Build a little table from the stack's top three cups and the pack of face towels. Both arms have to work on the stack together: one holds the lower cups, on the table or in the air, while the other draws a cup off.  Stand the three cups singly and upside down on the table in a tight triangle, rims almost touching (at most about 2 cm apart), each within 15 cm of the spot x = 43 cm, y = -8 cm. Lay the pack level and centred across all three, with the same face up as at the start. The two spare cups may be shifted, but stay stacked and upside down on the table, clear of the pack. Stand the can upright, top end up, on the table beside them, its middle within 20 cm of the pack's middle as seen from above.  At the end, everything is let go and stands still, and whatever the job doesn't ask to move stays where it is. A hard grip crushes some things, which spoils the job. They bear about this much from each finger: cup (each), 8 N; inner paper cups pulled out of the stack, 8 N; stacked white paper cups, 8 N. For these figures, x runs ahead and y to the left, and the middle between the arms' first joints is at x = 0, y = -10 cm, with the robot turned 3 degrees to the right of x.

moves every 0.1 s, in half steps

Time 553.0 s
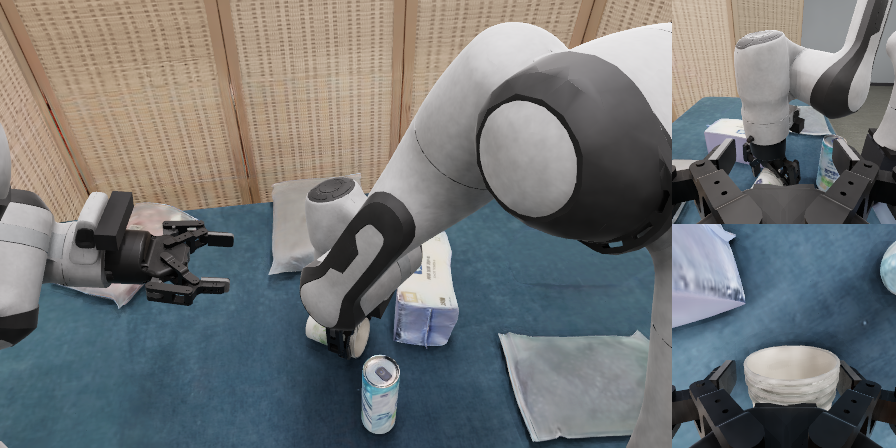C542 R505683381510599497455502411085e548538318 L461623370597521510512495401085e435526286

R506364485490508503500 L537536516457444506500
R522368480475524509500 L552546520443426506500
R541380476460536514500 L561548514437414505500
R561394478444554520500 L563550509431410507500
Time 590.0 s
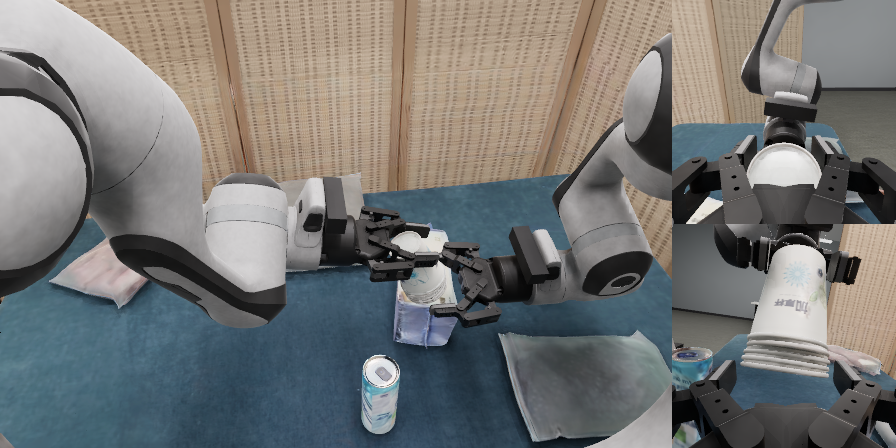C542 R530646378400499493493485599085e582542326 L532624378598517508508500400050e446528294

R466498498
R466498498
R468498501
R474498499
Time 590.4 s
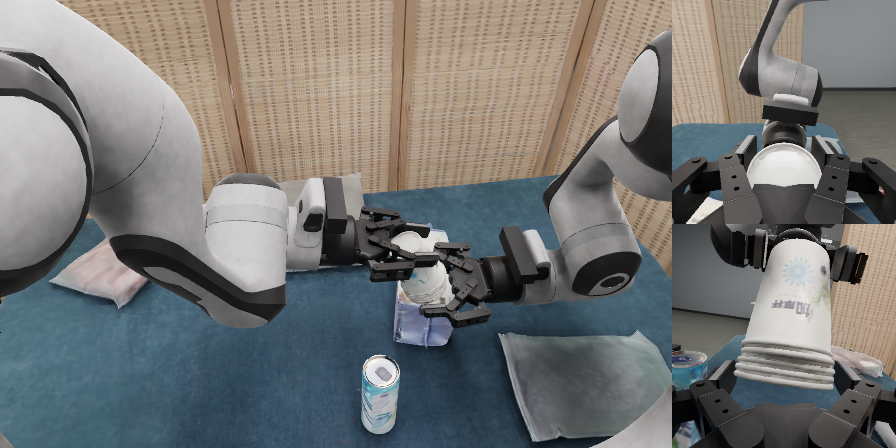C542 R527646378400499493493485599085e581542326 L532624378598517508508500400050e446528294

R482498500
R488498501
R492498501
R492498501
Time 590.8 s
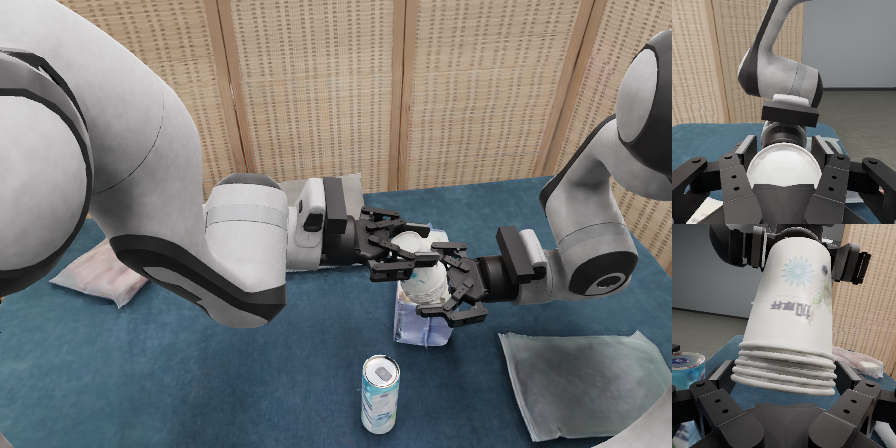C542 R526646378400499493493485599085e580541326 L532624378598517508508500400050e446528294

R494500499
R494500499
hold
hold
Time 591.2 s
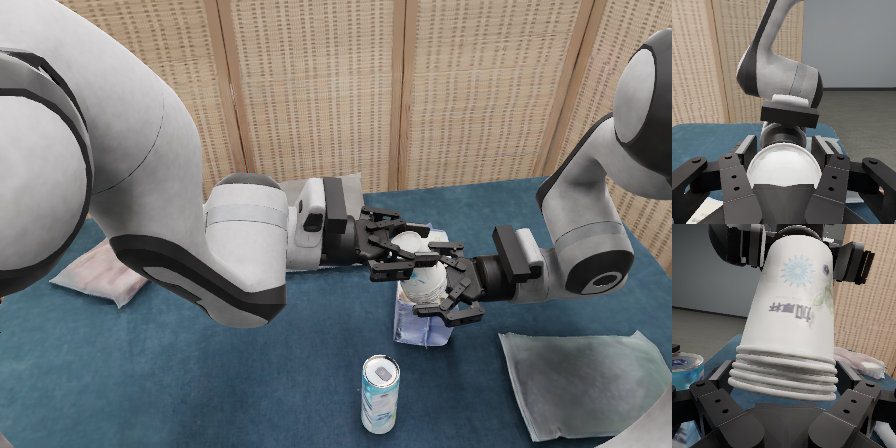C542 R524645378400500492492485599085e580541326 L532624378598517508508500400050e446528294

hold
hold
hold
hold
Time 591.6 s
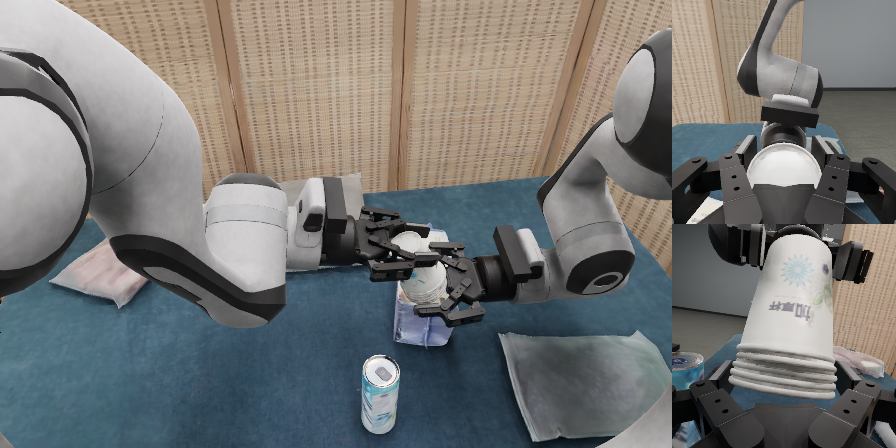C542 R525646378400500492493485599085e579541326 L532624378598517508508500400050e446528294

hold
hold
R500498500500498500484
R500498500500500500484
R502498500500500500485
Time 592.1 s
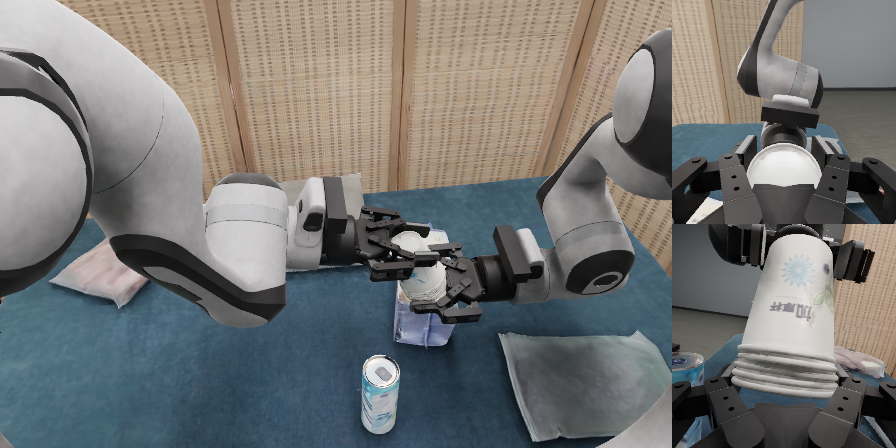C542 R525646378400500492492485599069e579541326 L532624378598517508508500400050e446528294

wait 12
L496494498
L494488497
L490480497
L488474497
L488474497
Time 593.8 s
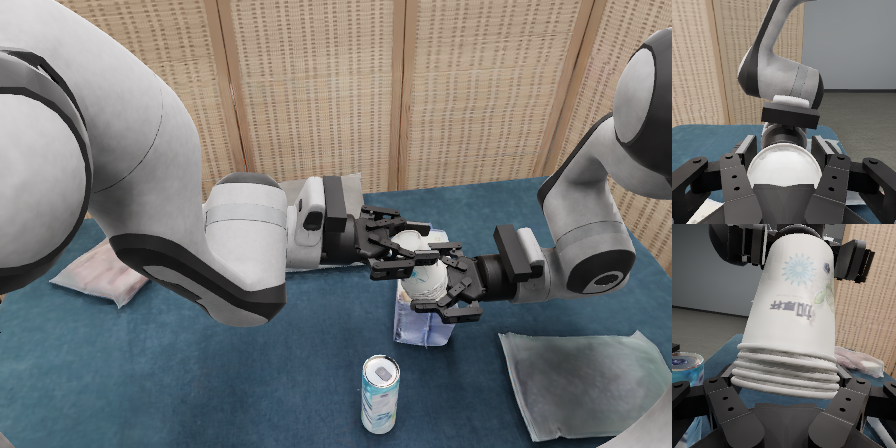C542 R525645378400500492493485599069e579541325 L532623378598516508508499400050e445528294

L488476497
L490478497
L490480497
L490482495
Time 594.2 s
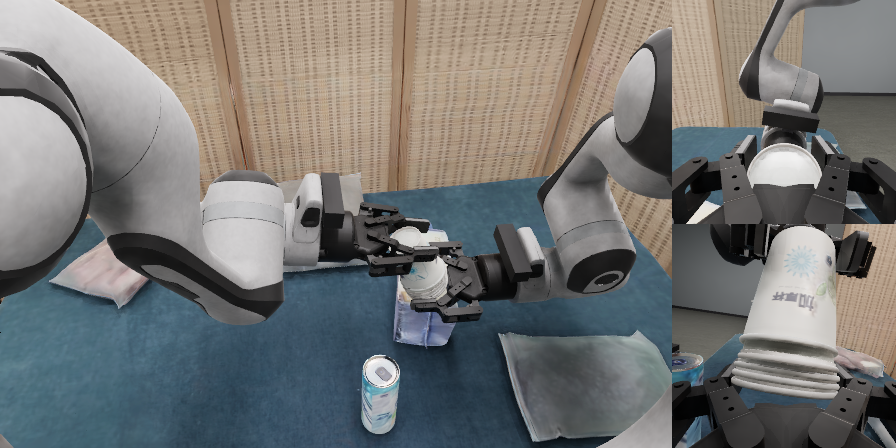C542 R525645378400500493493485599069e579541325 L532622379599515508508498400050e446527293

L492490495503500506500
L495496493503500506500
L497502492
L499506494
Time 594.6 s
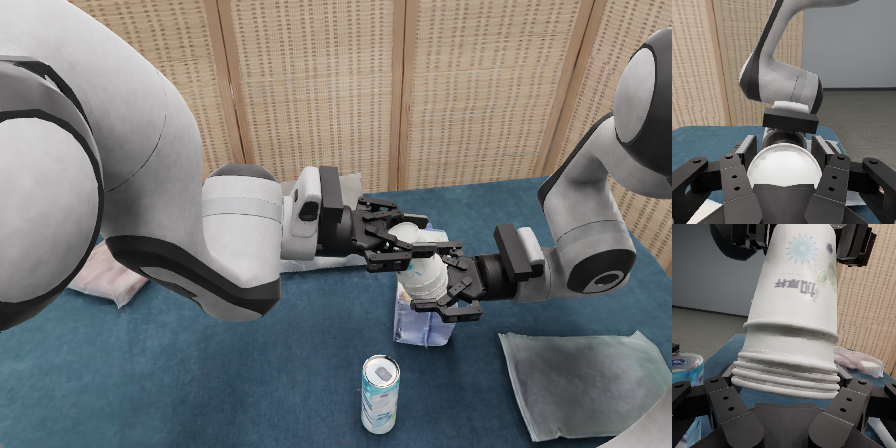C542 R525645378400500493493485599069e579541325 L531620378598518508508500400050e449526289

L500506496
L502504500
hold
hold
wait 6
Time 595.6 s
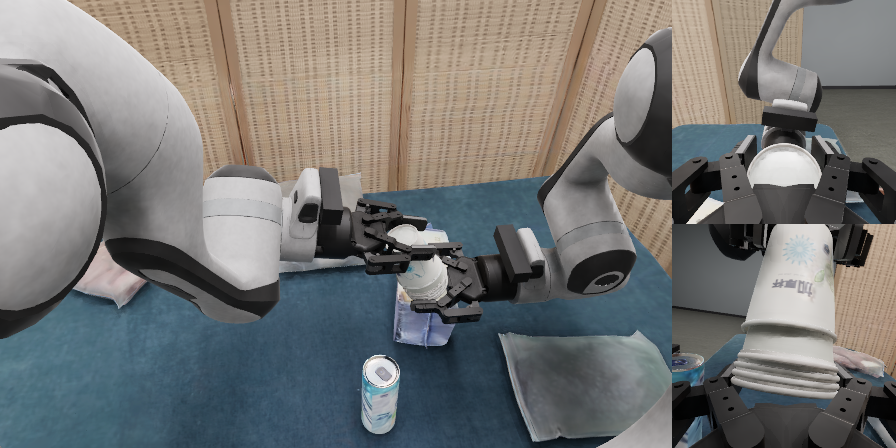C542 R525645378400500493493485599069e579541325 L531620378598518508508500400050e449526289

hold
L496488502
L492474501
L478442502
L466412500
L452396501
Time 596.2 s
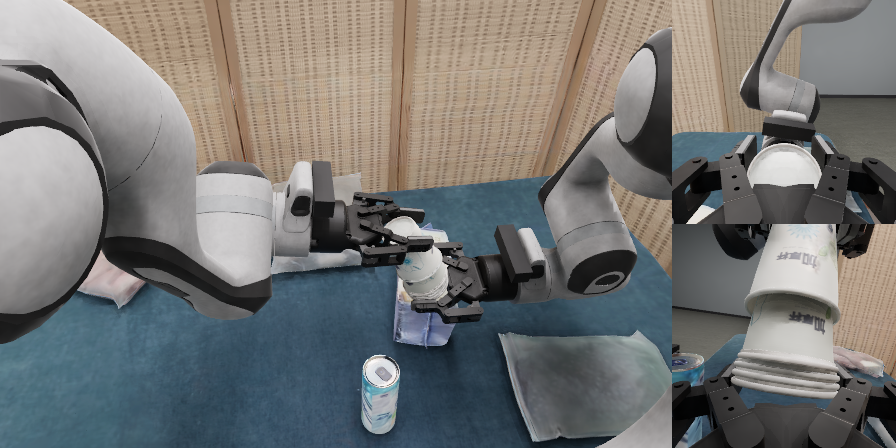C542 R525645378400500493493485599069e579541325 L529614378599513507508498400050e450526286

L446392496503498510500
L424424494502498518500
L407456490501498526500
L372490491501498530500
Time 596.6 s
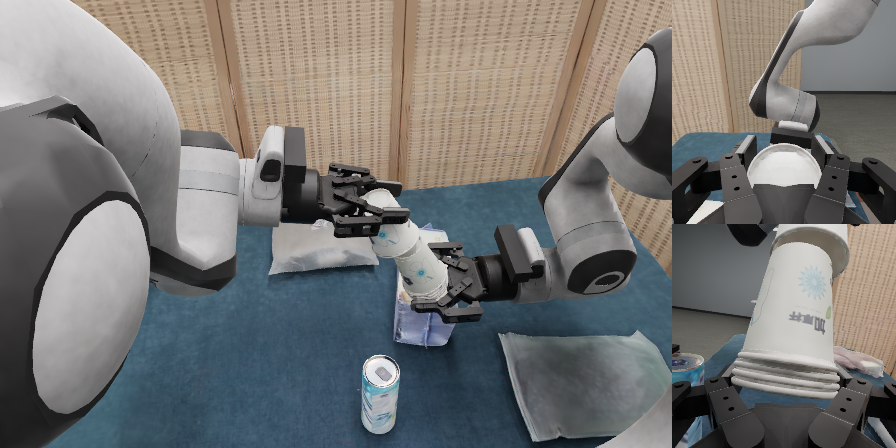C542 R525645378400500493493485599069e579541325 L519605380598519508508499400050e457525277

L348508492499496532500
L340530495499496532500
L343544500496496534500
L381576502497496532500
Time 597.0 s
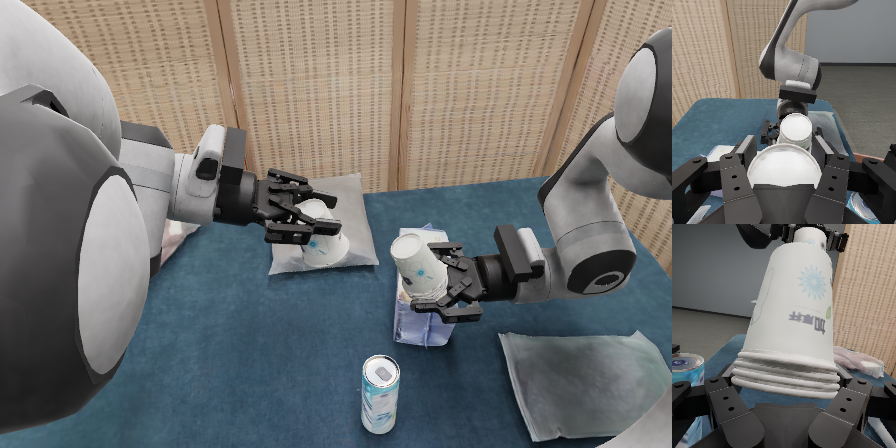C542 R525645378400500493493485599069e579541325 L495611380594534509510499401050e456524276

L415604507499498530500
L456636514499500524500
L482656516500502520500
L498662518501504514500
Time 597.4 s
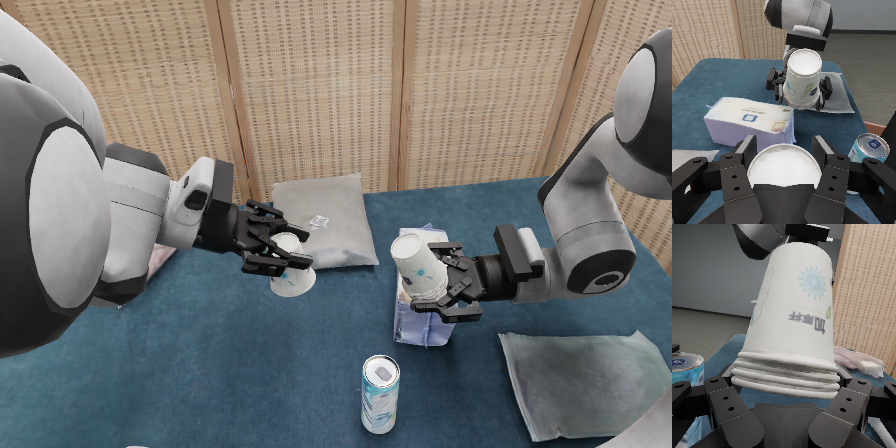C542 R525645378400500493493485599069e579541325 L486630381587548511513499401050e449525282

L504660521501504512500
L504642521501504508500
L504626521501504506500
L504612523
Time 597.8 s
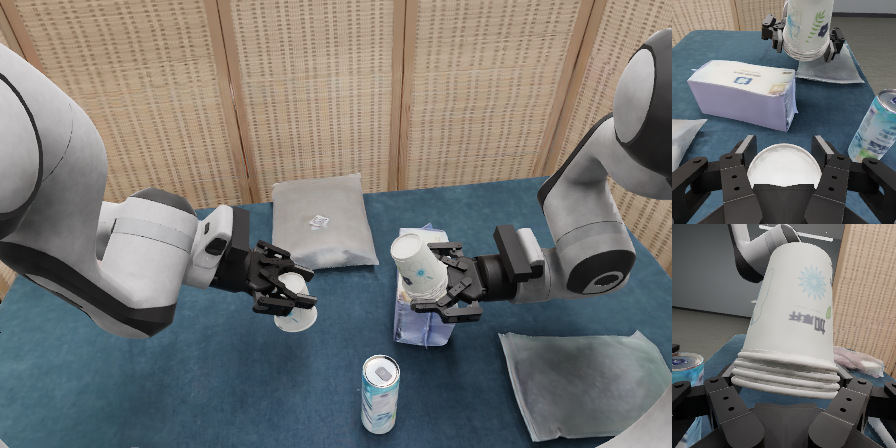C542 R525645378400500493493485599069e579541326 L487650381585552510513498401050e436529295

L501606524
L500602522e444560593
L496602522e452562590
L494588519
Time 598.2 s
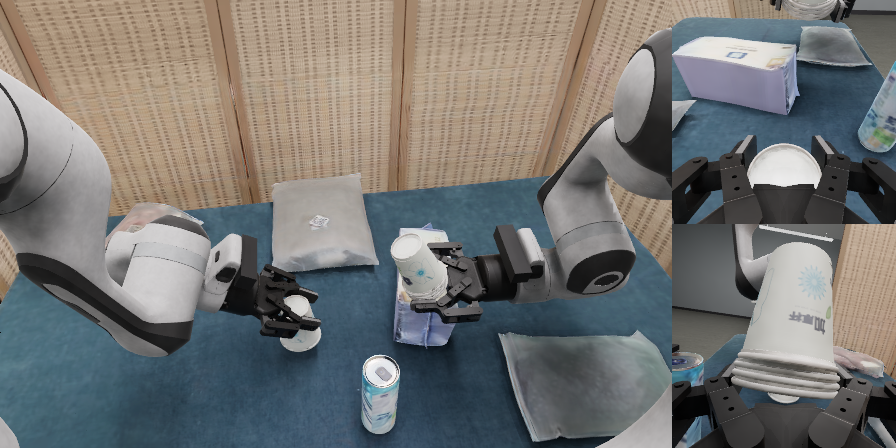C542 R525645378400500493493485599069e579541326 L487666381585552509512498401050e426537308

L494572521
L494552523
L492540523
L492526521
